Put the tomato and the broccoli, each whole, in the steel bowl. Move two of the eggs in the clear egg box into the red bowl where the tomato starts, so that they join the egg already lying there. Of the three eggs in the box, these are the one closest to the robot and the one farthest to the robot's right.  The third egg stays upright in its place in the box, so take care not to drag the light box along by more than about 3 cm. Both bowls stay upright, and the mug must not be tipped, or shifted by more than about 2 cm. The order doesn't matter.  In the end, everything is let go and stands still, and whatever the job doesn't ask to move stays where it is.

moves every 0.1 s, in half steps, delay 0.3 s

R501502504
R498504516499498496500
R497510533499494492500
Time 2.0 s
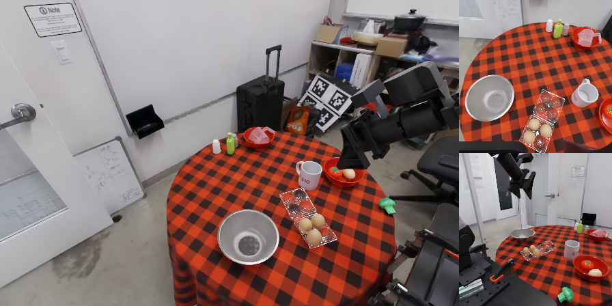C539 R567596357453570554574498568073

R498520557496490486500
R503542576493486479500
R507560590490480473500
R513570603488474473500
R519578616488470475500
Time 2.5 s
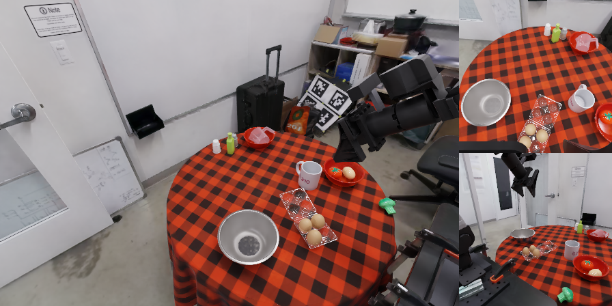C539 R566595364453570554573496568073

R531590625489466477500
R539604630487464482500
R552620630488462486500
R565632628488462490500
R576642618487460494500
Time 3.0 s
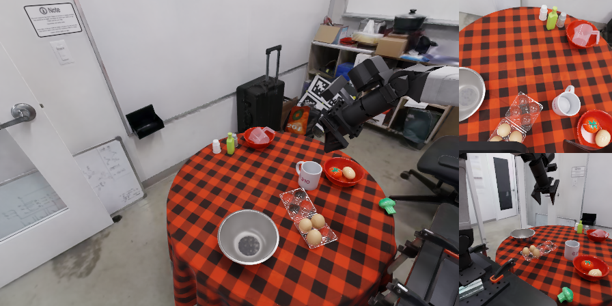C539 R570607388459579545564490576073

R584650607488462498500
R589652594490462503500
R590654578493466507500
R588650562496468511500
R581640545496472513500
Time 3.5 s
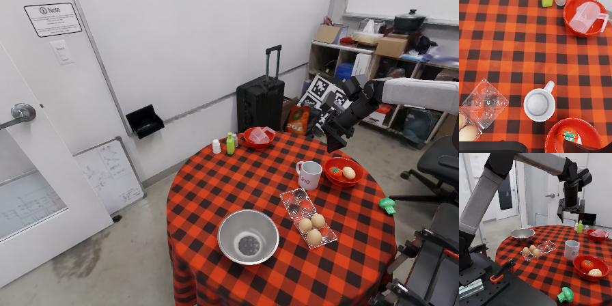C539 R587631415457585532550493586073

R571628530498474512500
R559612518498478512500
R544592508498482510500
R524570498497486508500
R509550493497490507500
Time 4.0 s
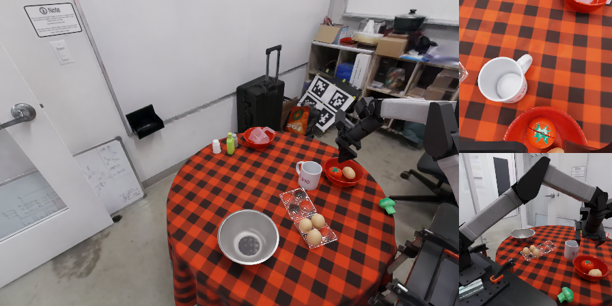C539 R606656429449583524538496592073

R500538488495492505500
R498534488494496503500
R500538486492498503500
R502540484490498503500
R502540484490498503500
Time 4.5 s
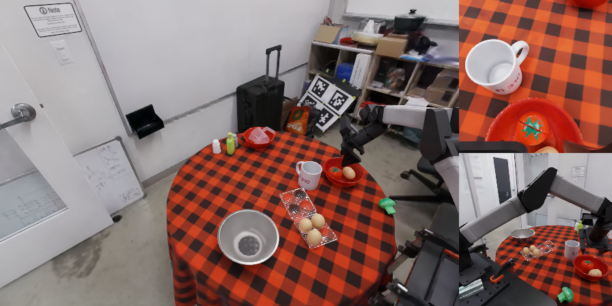C539 R610662431445580523533495594073

R502536486492498501500
R504526487494500501500
R505510493
R503504495
R503504495
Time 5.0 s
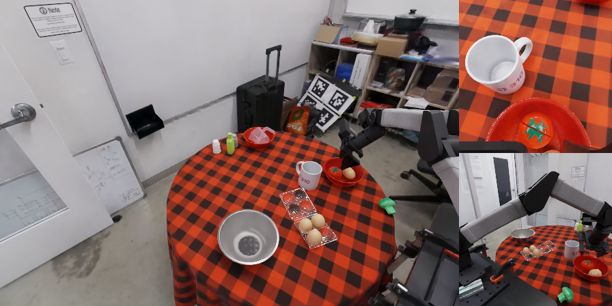C539 R610666429444580521532498595073

R499504496
R499504494
R499504494
R499502496
hold
R498496502
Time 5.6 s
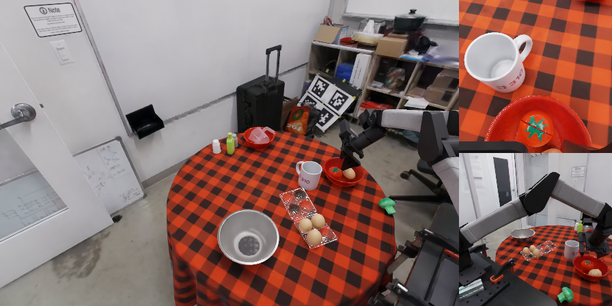C539 R610666429444580520532499595073

R498496502
R498496502
R498496502
R495514507
R492532513
R488550512
R485560508
R485550506
R487534510
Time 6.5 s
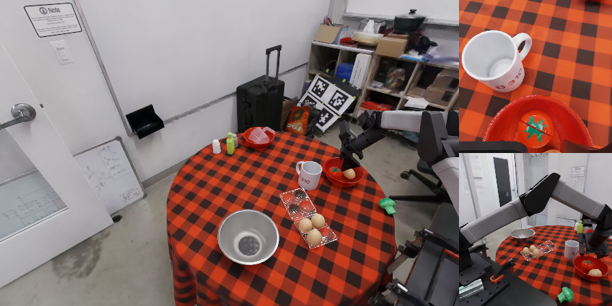C539 R610669430444580521532498595073

R484522513
R483520511
R481522509
R483518507
R483516509
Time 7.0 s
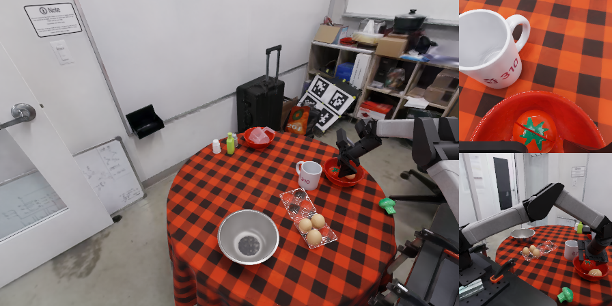C539 R610677430444580520532499595073

R483514511
R484514513
R483514511
R485510508
R487504510
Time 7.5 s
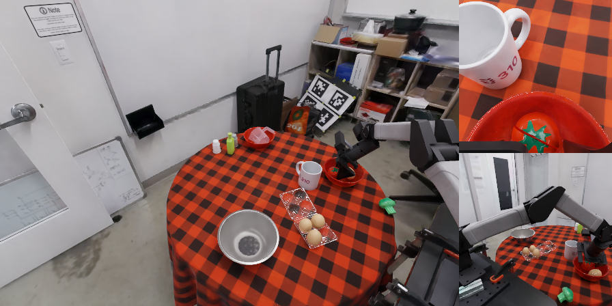C539 R609681430444580520532499595073

R487502510
R489502510
R489502508
R491502505
R494502503
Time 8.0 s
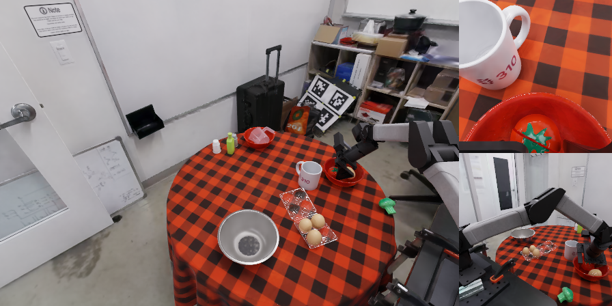C539 R609682430444580520532499595073

hold
hold
R504500501
R502500502
hold
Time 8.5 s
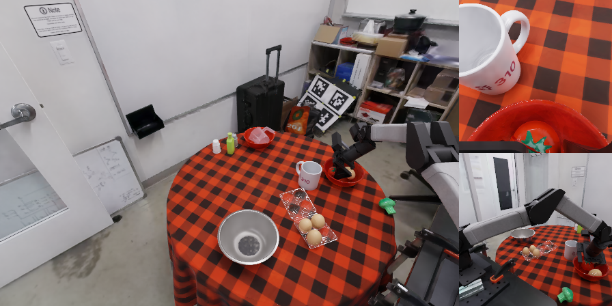C539 R607682431443580520532499595073

R502500502500500500460
R502500502500500500460
R502500500500500500460
R502500498500500500460
R502500498500500500460
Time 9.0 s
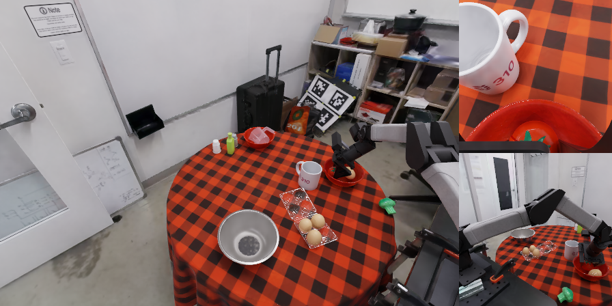C539 R607682431444580521532499595058

R502500498498500500460
hold
hold
R499488506
R498478510
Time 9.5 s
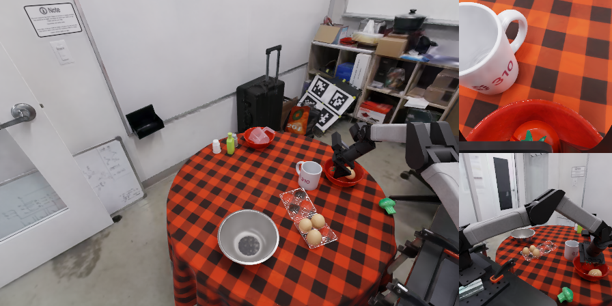C539 R607682431444580521533499595057

R498456514
R498438512
R497422507
R495406505
R488384504510500501490
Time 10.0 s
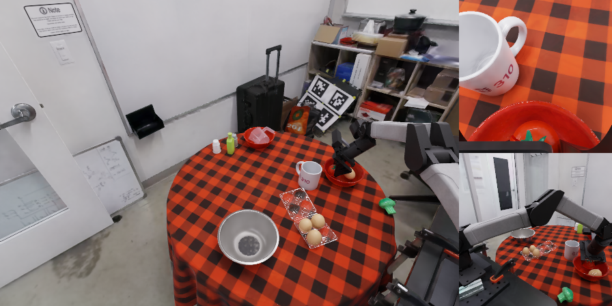C539 R607679432444581519533501595057

R481358507516502500490
R481368509516502500490
R482402513514500500490
R489444506508500501490
R496472499
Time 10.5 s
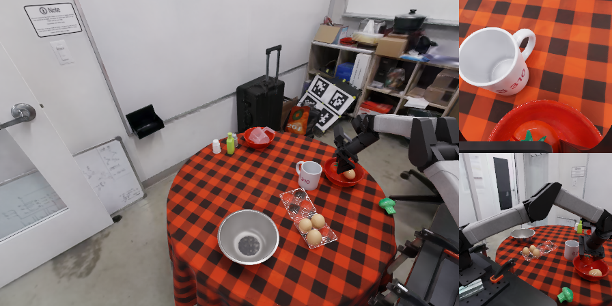C539 R607670429444581517533503594057

R498474498
R498474498
R498472500
R497470505
R497470507
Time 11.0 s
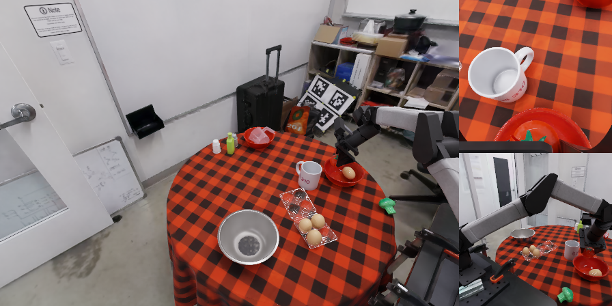C539 R605664430444581519533501594057

R497480505
R498494502
R498506498
R497512496
R499510496
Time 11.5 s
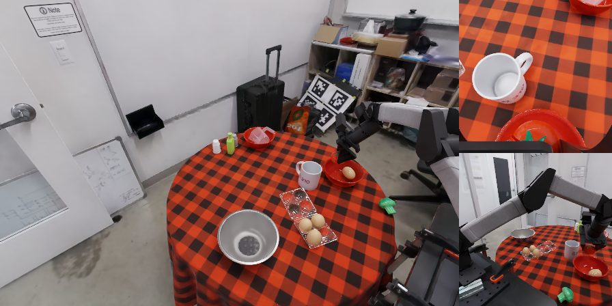C539 R605659430444580521533498594057

R499510496
R502510498
R502510498
R502510498
R500510498
R500510498
R493484493
R486460488
R468446474
R451434469
R436430465506502501490
R432432464508504501490
R433448457506506501490
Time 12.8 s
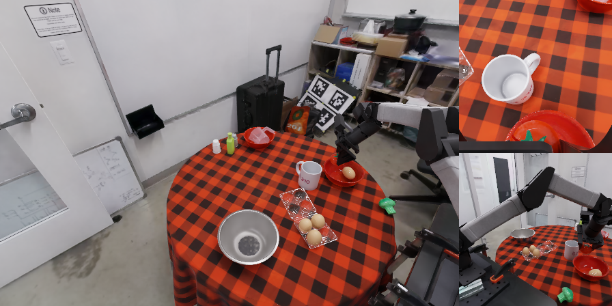C539 R602659426444581517533502594057

R436464453502508500490
R440474450500508498490
R440476450500508498490
R440474452502508500490
R439470456504508499490
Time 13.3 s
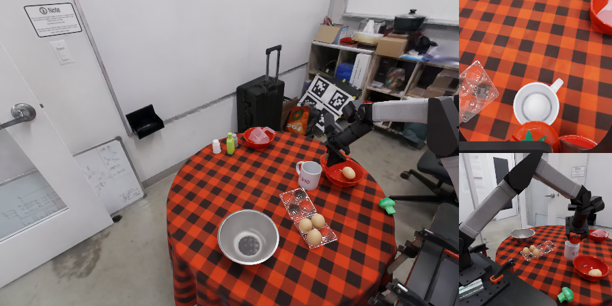C539 R587652417444580520532499595057

R439470456504510499490
R439470456504510501490
R439472454502510502490
R441474454502510500490
R439474454502510500490
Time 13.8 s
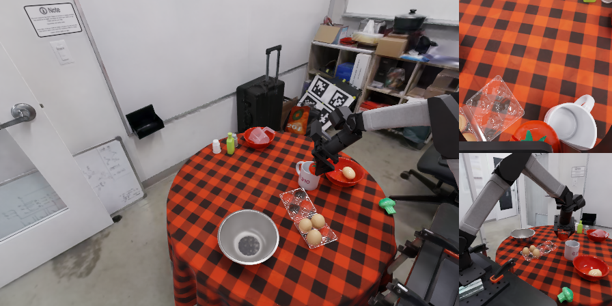C539 R573653407445581520534499594057

R439474454502508500490
R439474456502510502490
R439472458504510501490
R439474458504510501490
R439474458504510501490
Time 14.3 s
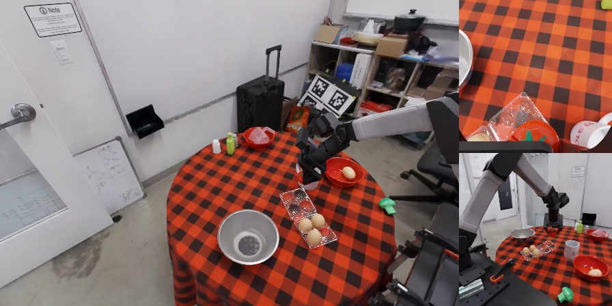C539 R559653395446582521535500594057

R439474458504510501490
R439474456502510502490
R439474458505510503490
R437474459505510503490
R437474459505510503490
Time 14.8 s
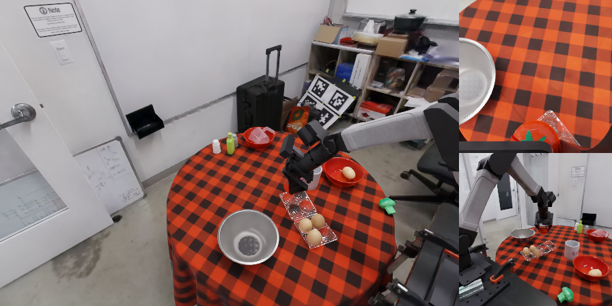C539 R545652385447582522537499593057

R438474461505510503490
R436478463505512503490
R434480465505512503490
R429486468505510503490
R425490471505510505490
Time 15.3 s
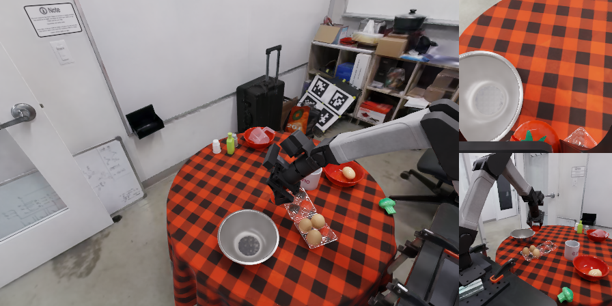C539 R532652374448582522538499592057

R423502473505510505490
R429522470502510502490
R435538469500510500490
R435546471500510500490
R440550477502510502490
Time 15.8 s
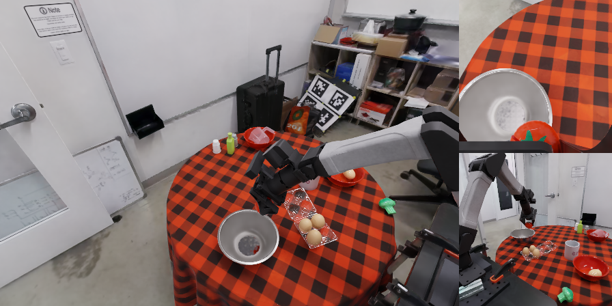C539 R518651363447581525540498592057

R443556482502508502490
R454566487502508502490
R463570493500508502490
R478552499500506500490
R482546505
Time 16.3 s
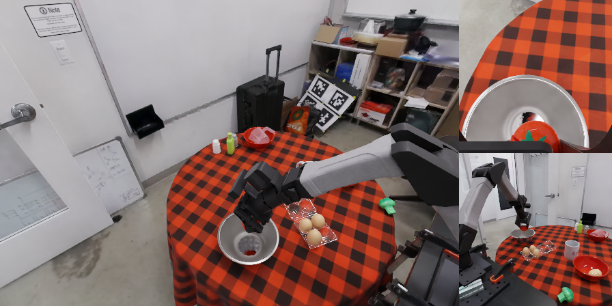C539 R507661355448581526542497591057

R481538511503504504490
R479538511503504504490
R485540506
R488528504
R486522504
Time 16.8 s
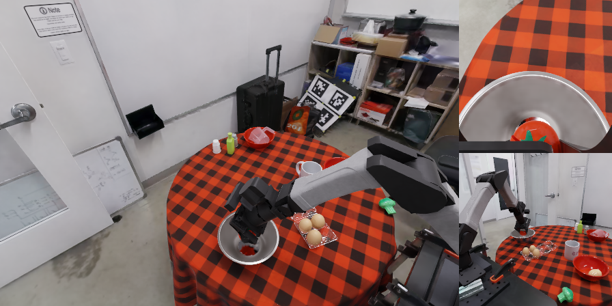C539 R505672354449582527544498590057

R485518506
R487522506
R491528505
R491528505
R489526506
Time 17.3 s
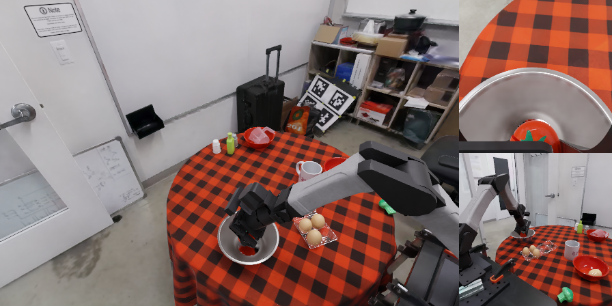C539 R505677353449581528545498589057

R489520506
R489514506
R487508506
R487506506
R487506506
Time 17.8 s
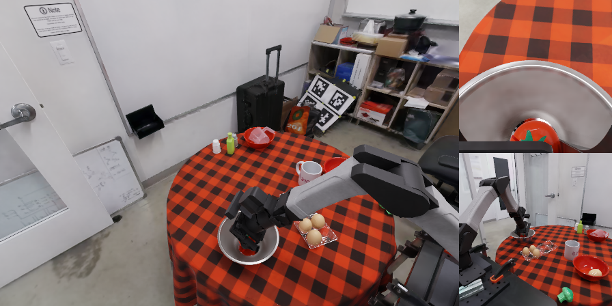C539 R505680353450582527545498589057

R487506506
R491504505
R494504503
R496500503
hold
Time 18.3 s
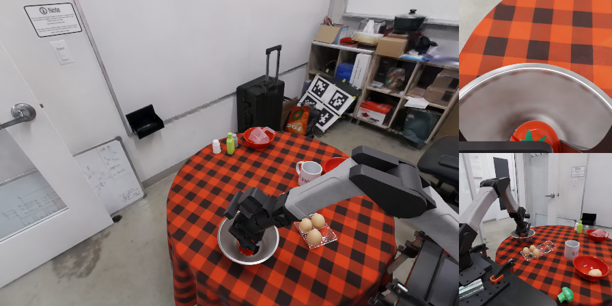C539 R504681354449582528545497589057

hold
hold
R500498500500500500519
R500498500500500500519
R502478500500500500518
R502456498
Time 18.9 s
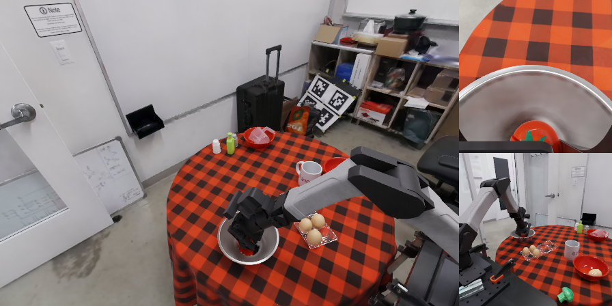C539 R503681354449581528545497589057

R507430495
R510402497
R514374498503508506500
R528368496501514506500
R552390494498522502500
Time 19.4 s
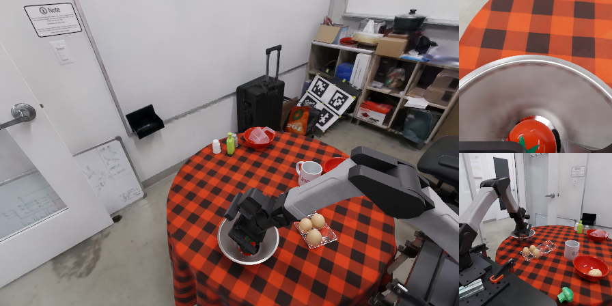C539 R506681353452584527545497589075

R576418493493528497500
R594446496491532491500
R599460500491534491500
R600466509491538491500
R604468517491542493500
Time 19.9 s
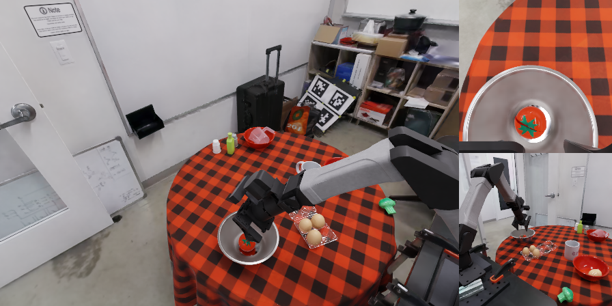C539 R512663351455584530553498585075

R602472517491544493500
R603476515491544493500
R603480511491542493500
R602482509491542493500
R602484509491540493500
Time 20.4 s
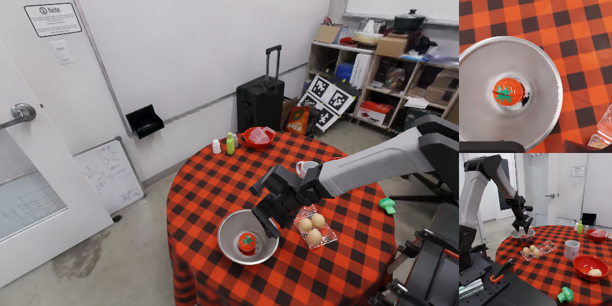C539 R529661352469589532571499571075

R600486507491538493500
R574484505495528497500
R567488504495524497500
R563490501495520497500
R567494500495520497500
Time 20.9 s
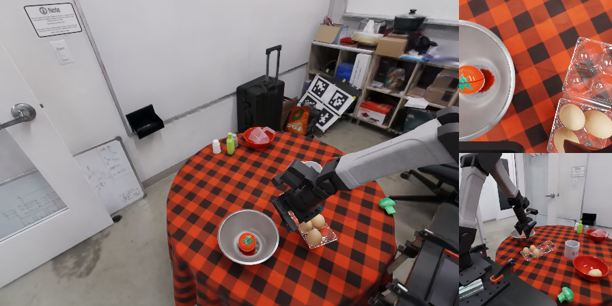C539 R546661354483593532585497552075

R557492500498516498500
R546494497498514498500
R538496498500512500500
R534496499500510500500
R535498501500510500500
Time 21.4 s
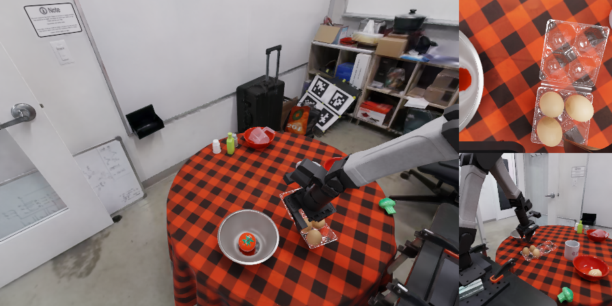C539 R555663355490595531591496542075

R533498501500510500500
R532500499500510500500
R534502497498508498500
R532500497498508498500
R528498498
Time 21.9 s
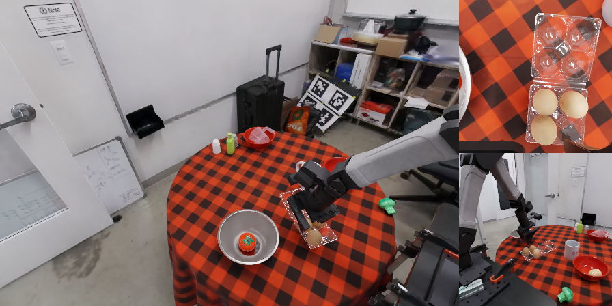C539 R558665355491595531592496538075

R526496496
R523496495
R523496495
R518494497
R508490501
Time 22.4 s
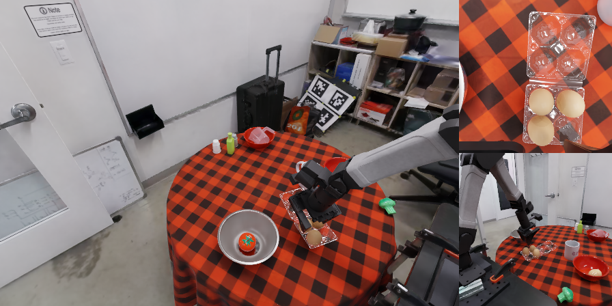C539 R559665355492595531593496536075

R500488502
R498492500
hold
hold
hold
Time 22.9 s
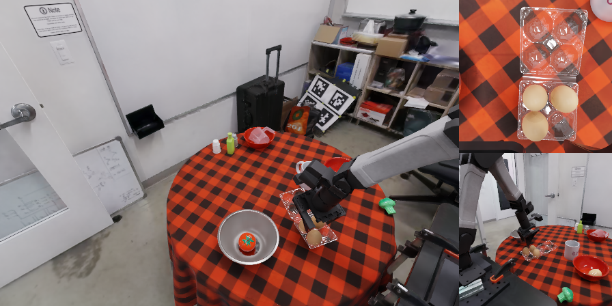C539 R562665355493595530594496535075

hold
R504524497500498500494
R506540499500498500494
R508544497
R509550495495498495500
R513556492495498493500
R513558490493498493500
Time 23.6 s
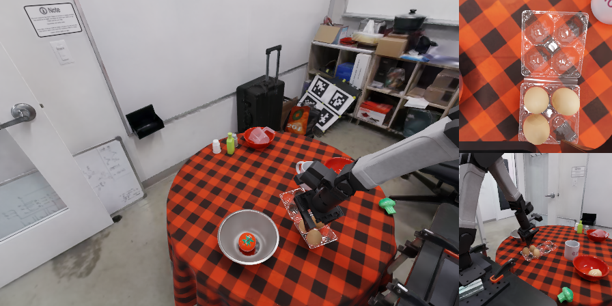C539 R561666355491594533594497534067

R515552490493498493500
R511544492495498493500
R511540492495498495500
R509542493495498495500
R511544492495498495500
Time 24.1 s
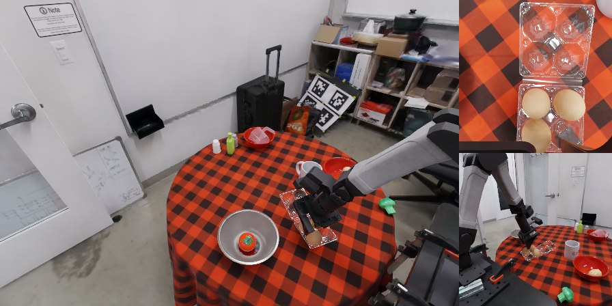C539 R562671355491594533594497534068

R513546490495498493500
R513540490495498493500
R511534490495498493500
R511528492495498495500
R509526493495498495500
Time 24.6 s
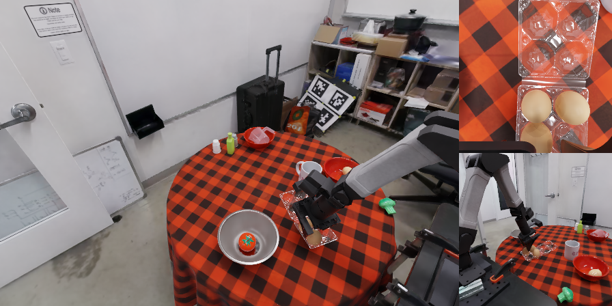C539 R561674355491594533594497534068

R509526493495498495500
R509526493495498495500
R507522495495498495500
R504512497
hold
R497498505
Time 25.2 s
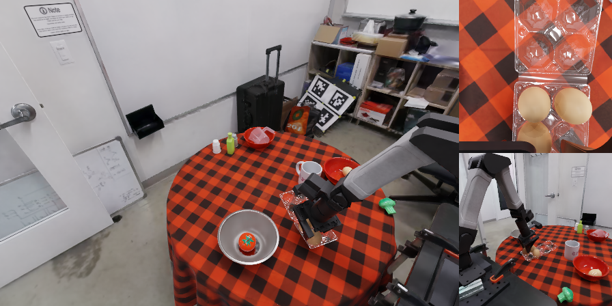C539 R563677354493595531594496534068

R497498505
R497498505
R494498503
R494498503
R494496503
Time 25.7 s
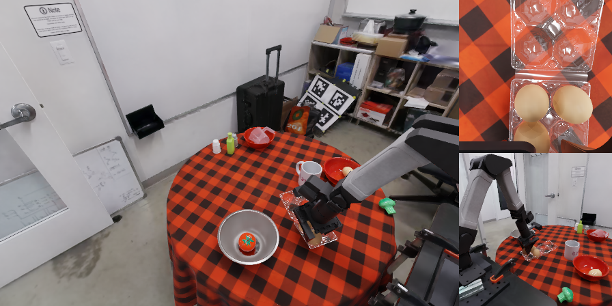C539 R564679354494595530594495534068

R494496503
R494496503
R496498501
hold
hold
hold
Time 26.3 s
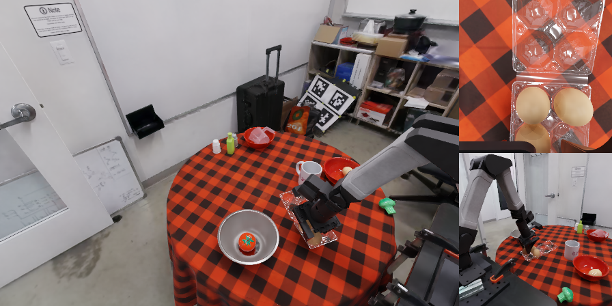C539 R563678355493595531594495535068

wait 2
R500500498500500500460
R500500498500500500460
R500500498500500500460
R502500500502500500464
R502500500502500500464
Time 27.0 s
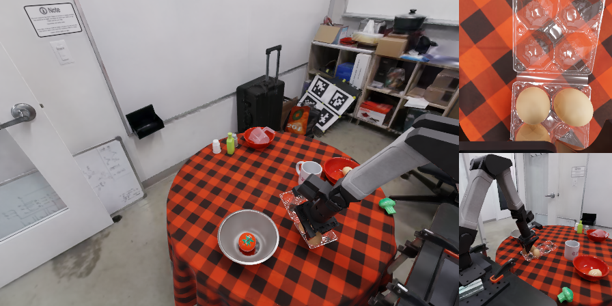C539 R563678355493595530594496535046

R502500500500500500464
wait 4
R500488500
R496476503
R496476503
R493478507
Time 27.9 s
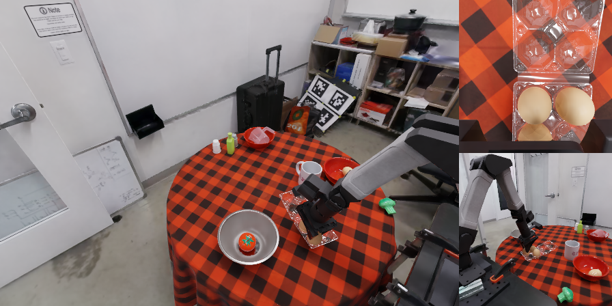C539 R563678355493595530594496535037

R487478510505500505490
R487478510505500505490
R489478510505500505490
R489478510505500505490
R489478510505500505490
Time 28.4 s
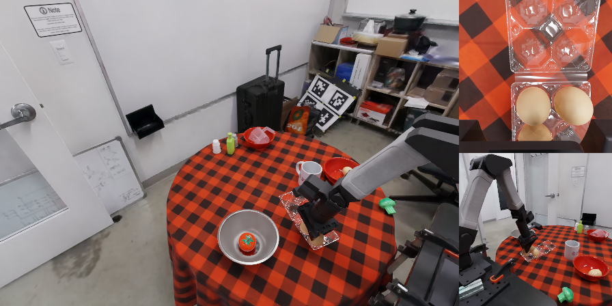C539 R564678354495596529594495535037

R491484507
R497492505
hold
hold
hold
R498484502
